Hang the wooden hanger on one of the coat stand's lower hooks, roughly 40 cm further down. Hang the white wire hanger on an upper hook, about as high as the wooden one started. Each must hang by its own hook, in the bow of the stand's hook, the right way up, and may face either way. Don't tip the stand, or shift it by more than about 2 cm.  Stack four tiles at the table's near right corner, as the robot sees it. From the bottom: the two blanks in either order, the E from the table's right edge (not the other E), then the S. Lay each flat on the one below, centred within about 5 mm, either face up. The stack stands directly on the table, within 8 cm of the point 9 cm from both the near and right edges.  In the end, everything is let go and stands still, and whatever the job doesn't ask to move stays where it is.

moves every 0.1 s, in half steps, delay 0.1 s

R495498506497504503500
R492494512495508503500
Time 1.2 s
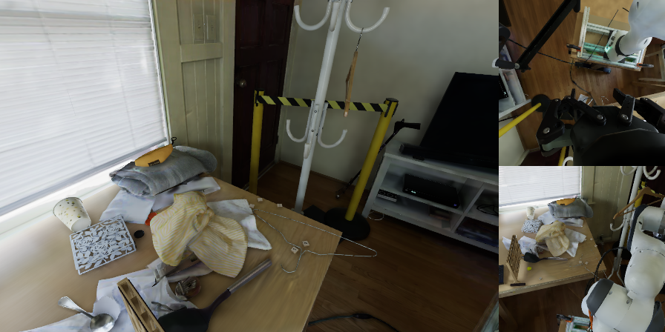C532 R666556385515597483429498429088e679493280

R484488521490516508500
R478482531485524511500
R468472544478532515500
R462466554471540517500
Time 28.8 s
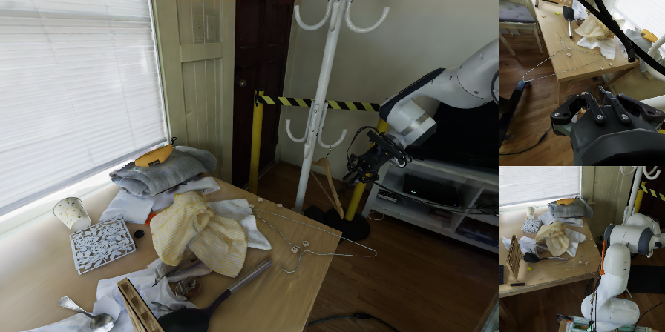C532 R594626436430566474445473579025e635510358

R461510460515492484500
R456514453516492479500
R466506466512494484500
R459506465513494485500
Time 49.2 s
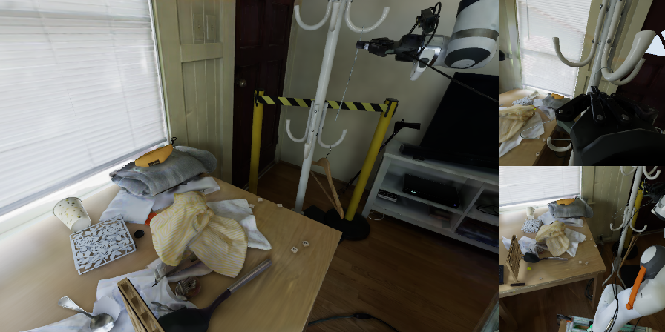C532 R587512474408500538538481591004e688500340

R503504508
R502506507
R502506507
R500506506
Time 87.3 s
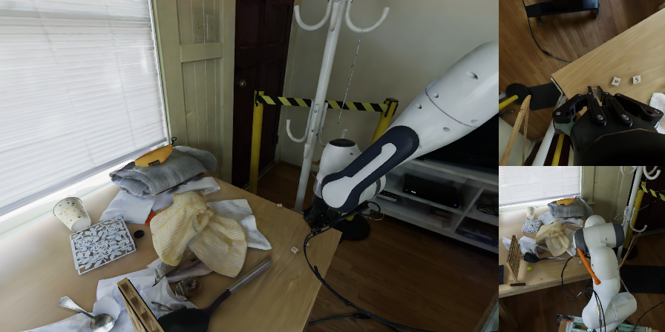C532 R563655400499600502412500453018e614507335

hold
hold
hold
R500502500500498500523
R500502500500498500523
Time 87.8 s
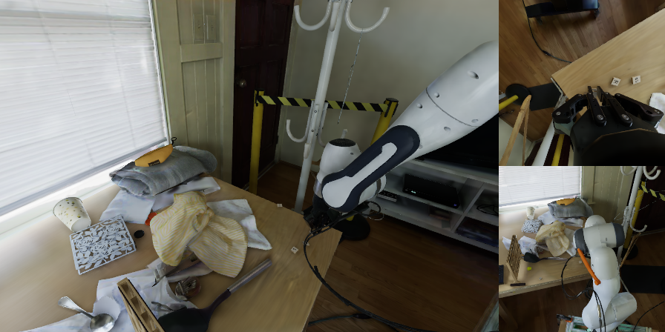C532 R563655400499600502412500453018e614507335

R500500500500498500523
R500500500500500500514
R499500501500500500505
hold
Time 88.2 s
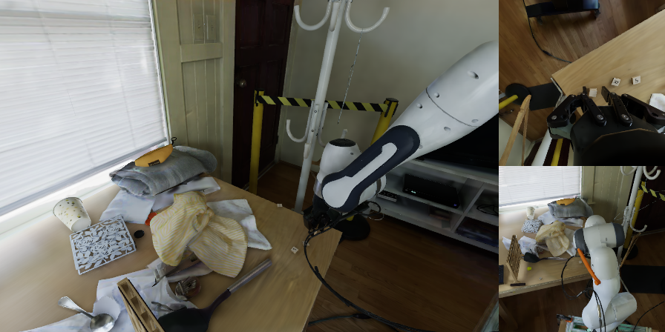C532 R563655400499600502412500452041e614506335

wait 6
R497478503
R495454506500502500500
R478456531500510500500
R462464554500518500500
R455480565501524499500
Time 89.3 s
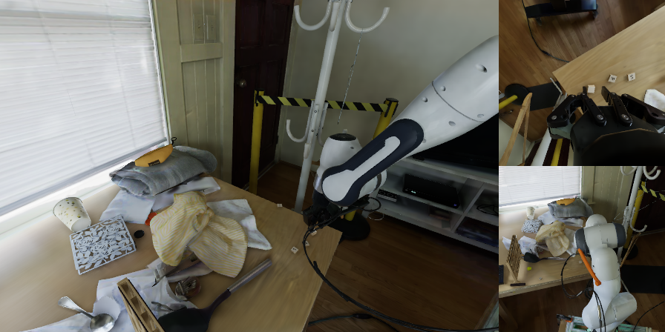C532 R562650402498600501412499453042e615505335

R447502574501528499500
R443520581500530497500
R442530582500530497500
R435536587500532497500
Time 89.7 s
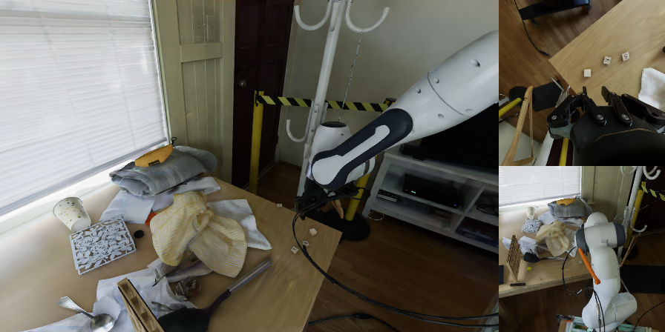C532 R555646411497600501407498463042e614508337

R431536589500534497500
R431536586501532499500
R431534586501532499500
R435534579501530499500
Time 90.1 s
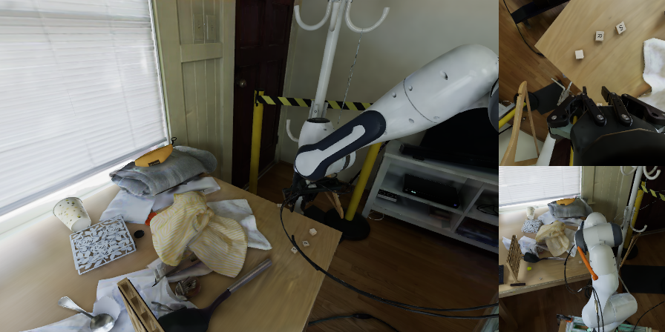C532 R548648422497600501403498476042e608516342

R441532571501526499500
R448530561501524499500
R459528546501518499500
R465526539500516497500
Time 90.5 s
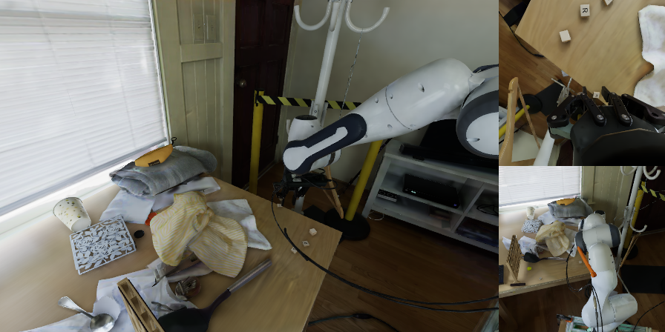C532 R541649430497600501401497486042e604524346

R471524533499516499500
R472524531500514500500
R475522528501514499500
R476524524501512499500
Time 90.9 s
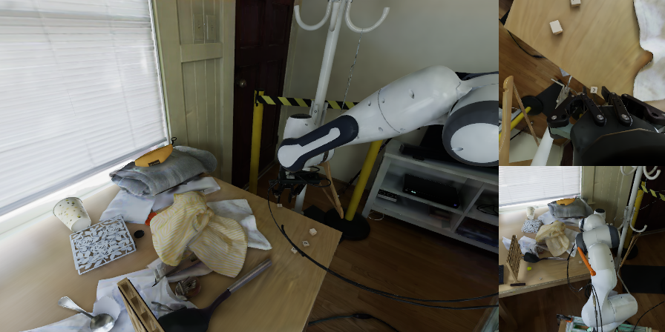C532 R538650434497600501400497491042e602528349

R476524521501512499500
R476524521501512499500
R478522518501512499500
R484522515501510499500
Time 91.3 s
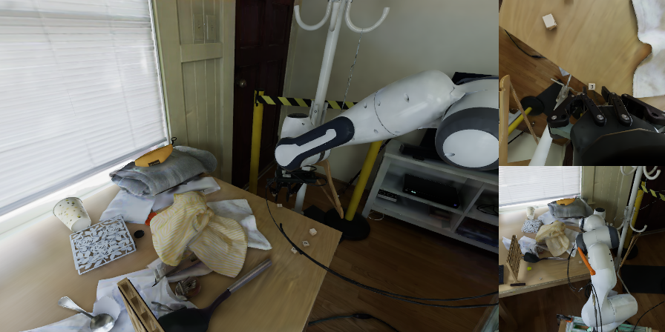C532 R536650437497600501400497493042e602531350

R488520511500508497500
R489520506499508499500
R489520506500506500500
R490520505501506499500
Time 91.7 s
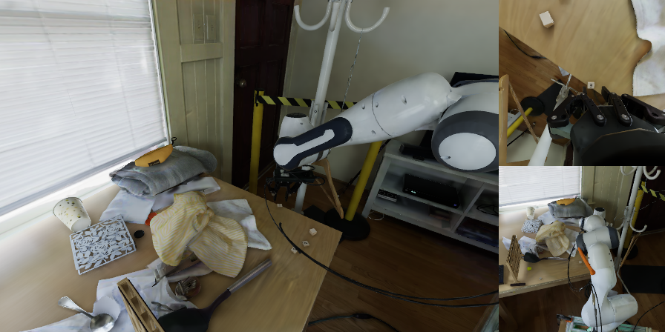C532 R536650438497600501400497495042e601532351

R492518503
R495514503
R496506502
hold
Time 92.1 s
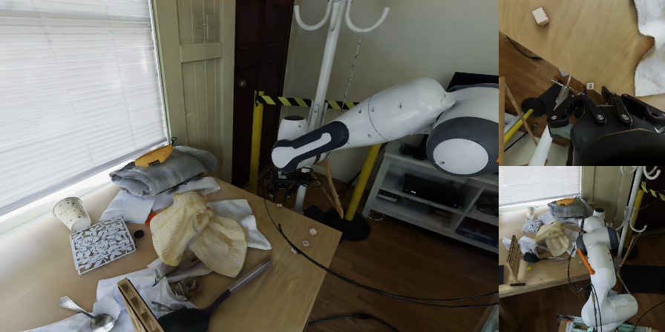C532 R535653438498600501400498497042e600535351

R499496499
R500494497
R503496497
R503498497
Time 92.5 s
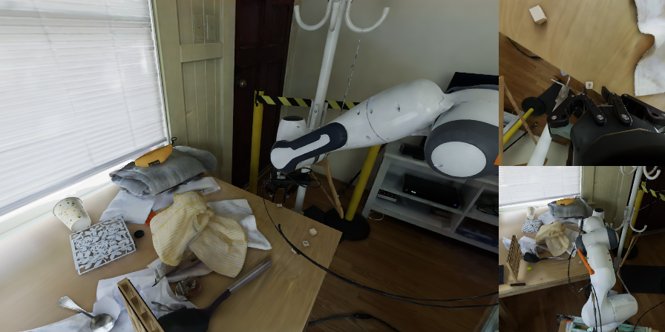C532 R534653439498600502400498497042e600535351

R503498497
R503498497
R503498497
R503498497
R503498497
R503498497
R503498497
R503498497
R503498497
R503498497
R503498497
R503498497
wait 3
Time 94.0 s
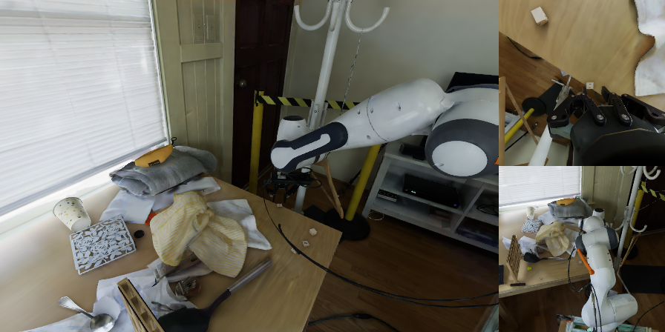C532 R535653438498600502400498497042e600535351

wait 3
R501508499
R503514497499500499500
R504518496
R504522498
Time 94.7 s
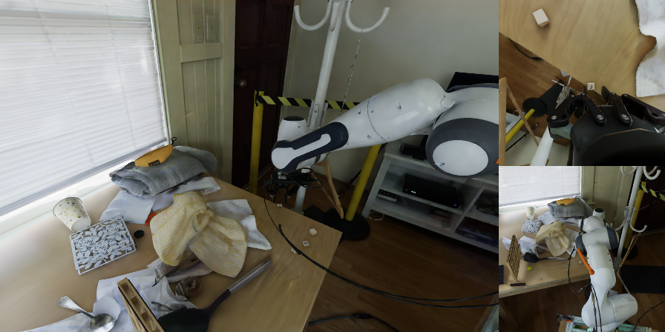C532 R535653438499600501400499498042e600534351

R503522500499500499500
R501522501
R501524501500500497500
R502524504
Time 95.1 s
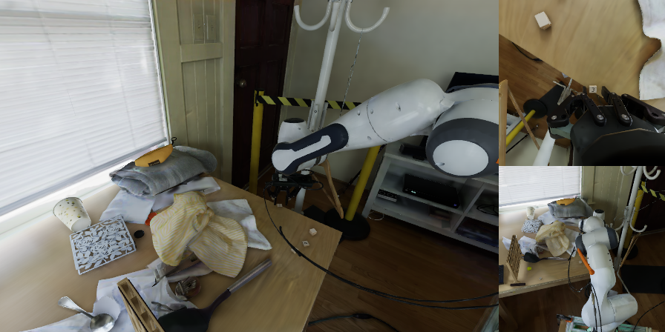C532 R536655436500600500400500498042e600535351

R500522506
R498518509
R495516509
R495514509
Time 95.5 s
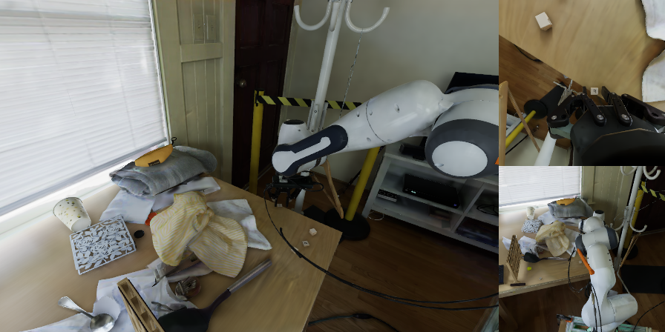C532 R537656436500600499400500498042e600535351

R495514509
R495512509
R493508510
R492504512
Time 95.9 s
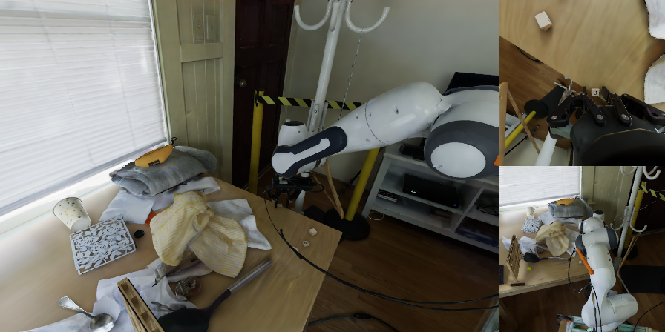C532 R537657436501600499400501498042e599536351

R493502510
R498500509
R500498506
R502498504
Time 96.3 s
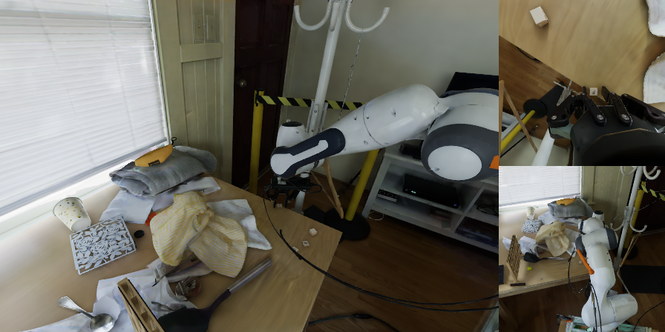C532 R536658437500600500400500497042e599537351

hold
hold
hold
hold
R501500499500498500460
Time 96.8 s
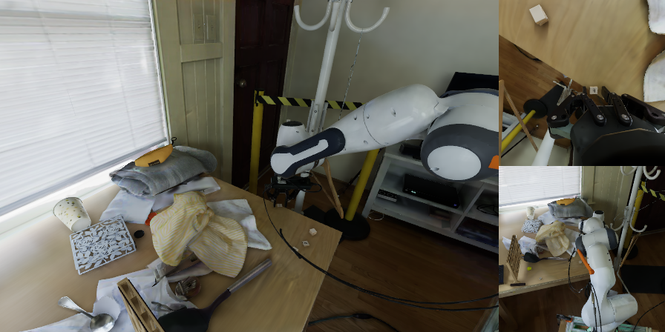C532 R536658437500600500400500498042e599537351

R501500499500498500460
R501500499500498500462
R501500499500498500472
R501500499500498500482
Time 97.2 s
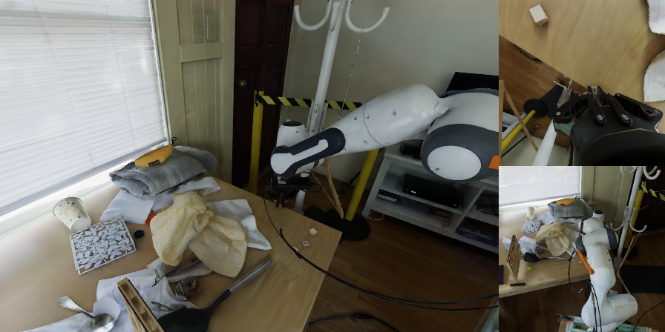C532 R536658437500600500400500498018e599537351

R501500499500498500483
R501500499500498500483
R503500500500498500483
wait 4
R501476499
R501450499
R520432472500490500490
R540418444497482500490
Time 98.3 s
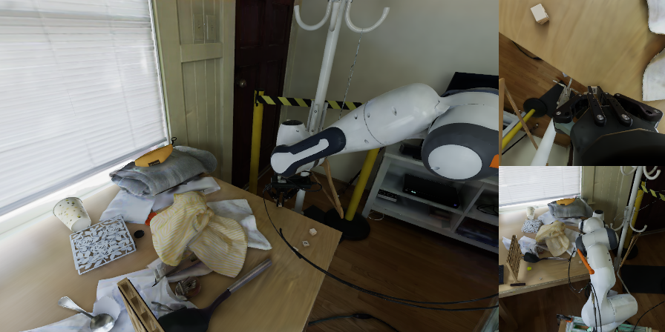C532 R536656438500600501400500496017e600535351

R558434418496474499490
R568454400497472500490
R570474396497470500490
R574486391499470499490
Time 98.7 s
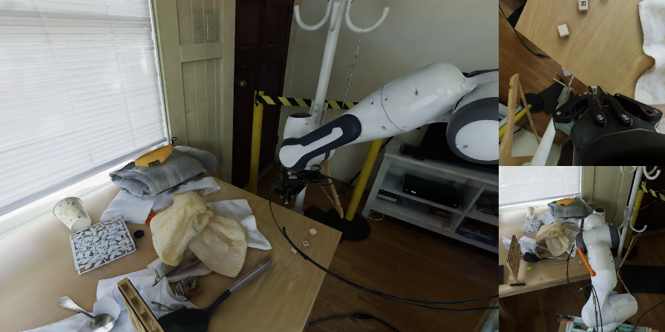C532 R542648431500600501401500484017e604525347

R574488394499470499490
R572486398500470500490
R571482403499470501490
R567480410499472501490
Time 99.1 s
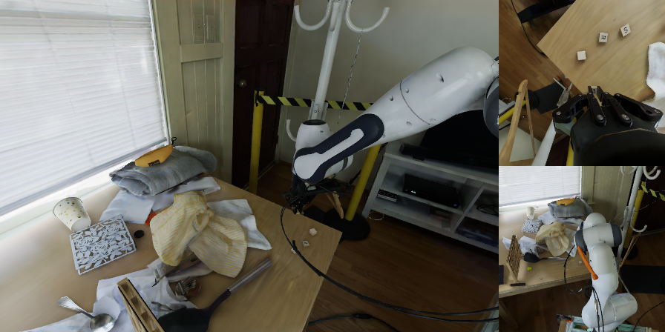C532 R550649418501600500405501468017e608515342

R562480422499476501490
R553480435500482503490
R541490448501486501490
R532500461501490501490
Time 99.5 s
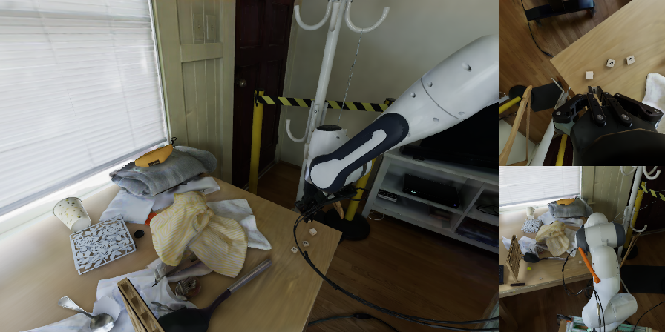C532 R558649408501600500410501457017e614508338

R524506470501492501490
R520508478
R515504484
R512504489
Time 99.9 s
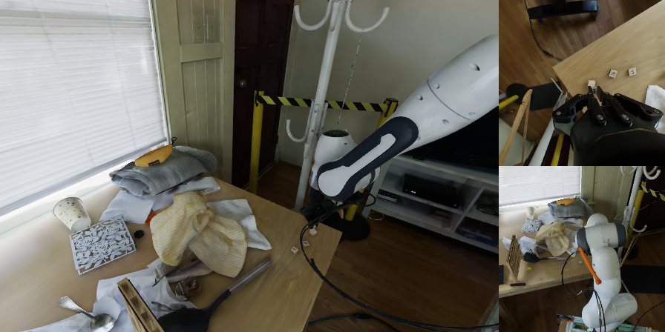C532 R561651403501600500412501452017e615507337

R508504494
R505506497
R503508500
R503506503
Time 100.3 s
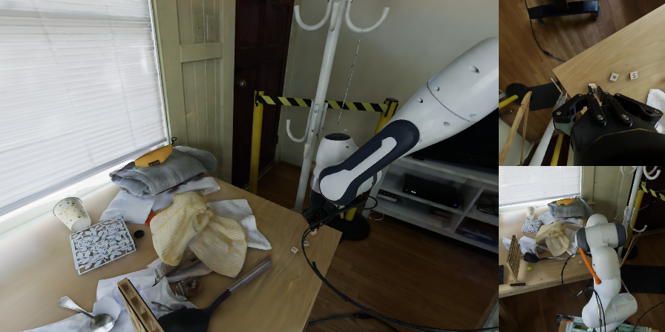C532 R562652402501600500412501452017e615507337

R503504503
R503504505
R503502505
R503502505
R503502505
R503502505
R502502504
